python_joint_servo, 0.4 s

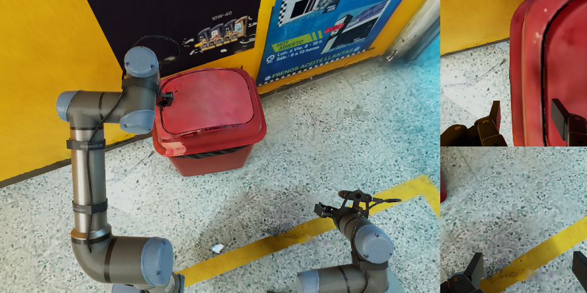R joints -73 -55 -113 -76 82 15, 378 -367 414, 47 0 -89, -1 -100 0, 88. L joints -83 -104 -44 -113 99 -12, 580 282 550, 14 17 -98, 33 -94 -11, 54. Camera 139 -19 1381, 38 6 -92, 16 -99 0
right.servo_j([-1.274, -0.957, -1.969, -1.321, 1.435, 0.256])
right.gripper.move(0.088)
left.servo_j([-1.451, -1.811, -0.772, -1.964, 1.725, -0.211])
left.gripper.move(0.054)

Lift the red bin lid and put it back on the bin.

left.servo_j([-1.456, -1.791, -0.874, -1.884, 1.726, -0.215])
